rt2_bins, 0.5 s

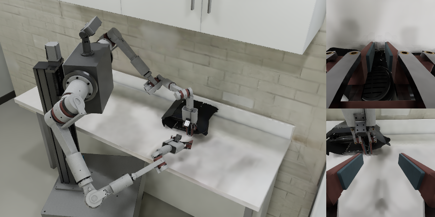R 518 -74 111, 43 83 -36, 89 -46 -1, 63. L 537 93 28, 4 12 -99, -94 35 0, 19. Camera 539 -1497 1290, -9 82 -56, 99 10 0

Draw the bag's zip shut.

0 128 128 128 128 128 128 45 106 137 128 128 128 128 255
